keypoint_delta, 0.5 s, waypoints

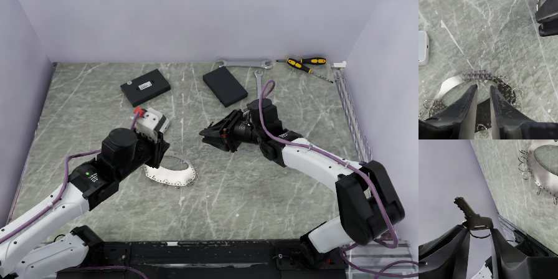R 13 774 477, -79 45 42, 32 88 -34, 20. L -101 750 434, 52 37 77, 84 -8 -53, 13. Camera 952, 2 86 51, 100 -3 0

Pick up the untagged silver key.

R473528467518421542488414553 L522504506517482491529478492
